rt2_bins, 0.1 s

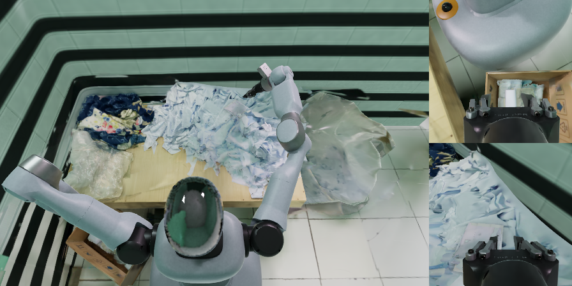R 788 -228 269, 39 43 -82, 73 -69 -1, 29. L 146 411 52, -7 -35 -93, -88 46 -11, 58. Camera -177 -46 1306, 54 0 -84, -2 -100 0

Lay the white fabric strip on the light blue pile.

0 116 116 138 128 127 128 180 128 128 128 128 128 128 110
